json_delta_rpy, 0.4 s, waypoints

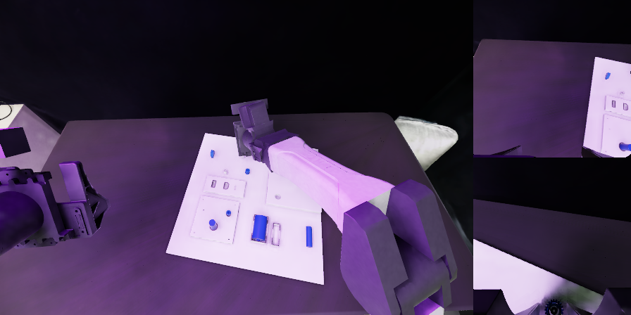R 571 -71 19, 71 10 -69, 14 -99 1, 32. L 333 243 231, 73 -1 -68, -1 -100 0, 74. Camera 210 -1 554, 52 -5 -85, -9 -100 0

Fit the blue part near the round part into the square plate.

{"right": {"position": {"x": 5.0, "y": -0.5, "z": 60.0}, "rotation": {"roll": 0.5, "pitch": -1.9, "yaw": -0.2}, "grip": 0.45}, "left": {"position": {"x": -0.2, "y": -0.1, "z": -0.5}, "rotation": {"roll": 0.0, "pitch": 0.1, "yaw": 0.0}}}
